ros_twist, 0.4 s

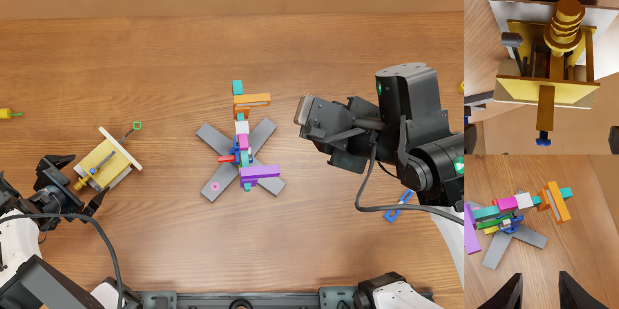R 274 -106 330, 47 49 -74, 88 -30 36, 28. L 268 335 110, 68 -41 -61, 66 71 24, 96. Camera 21 36 913, 34 -1 -94, -2 -100 0

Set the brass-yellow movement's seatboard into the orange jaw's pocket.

right_twist: {linear: {x: 0.000, y: 0.000, z: 0.000}, angular: {x: 0.00, y: 0.00, z: 0.00}}
right_gripper: {position: 0.028}
left_twist: {linear: {x: 0.013, y: -0.012, z: -0.013}, angular: {x: 0.05, y: 0.01, z: -0.01}}
left_gripper: {position: 0.096}
